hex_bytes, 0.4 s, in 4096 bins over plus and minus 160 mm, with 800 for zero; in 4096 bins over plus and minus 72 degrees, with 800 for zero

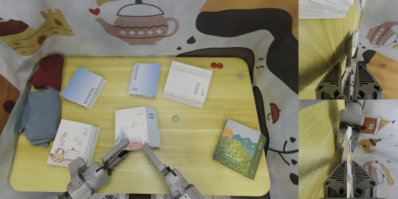R -17 695 46, -61 24 75, -16 -97 19, 20. L -96 726 60, 70 22 68, -5 -93 36, 61. Camera 780, -1 94 33, 100 2 0

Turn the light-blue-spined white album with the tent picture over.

7AB8A1857800800800D298358A68FC7F87FB803BAE
